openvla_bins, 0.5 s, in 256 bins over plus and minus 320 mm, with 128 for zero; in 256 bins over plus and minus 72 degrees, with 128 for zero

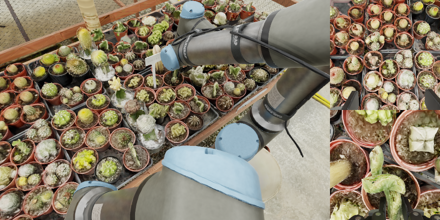R 49 -173 916, -13 51 85, 90 42 -12, 25. L -494 27 391, -29 17 94, 81 -49 33, 88. Camera 789, 0 -56 -83

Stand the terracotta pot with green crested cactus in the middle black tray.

128 128 128 128 128 128 139 128 128 128 128 128 128 255
